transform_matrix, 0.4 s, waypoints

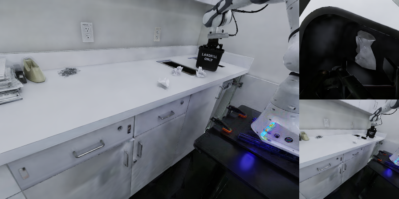R 541 -423 101, -16 -7 -98, 77 61 -17, 63. Camera 28 756 327, 60 -63 -49, -67 -73 10
matrix: -0.613 0.774 -0.158 0.541 0.789 0.611 -0.072 -0.423 0.041 -0.169 -0.985 0.101; gripper: 0.063

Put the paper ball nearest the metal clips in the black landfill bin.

matrix: -0.626 0.779 0.038 0.537 0.777 0.628 -0.049 -0.388 -0.062 -0.001 -0.998 0.229; gripper: 0.088
